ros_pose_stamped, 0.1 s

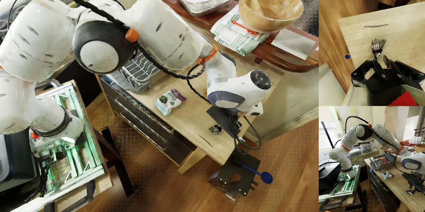R 635 -293 26, -2 1 -100, -17 98 1, 29. Camera 242 -420 777, 22 40 -89, 88 -47 0
pose: {position: {x: 0.6353, y: -0.2933, z: 0.0257}, orientation: {x: 0.088, y: -0.996, z: -0.006, w: 0.010}}
gripper: {position: 0.0286}

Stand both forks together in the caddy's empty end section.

pose: {position: {x: 0.6466, y: -0.2986, z: 0.0135}, orientation: {x: 0.083, y: -0.997, z: -0.002, w: 0.002}}
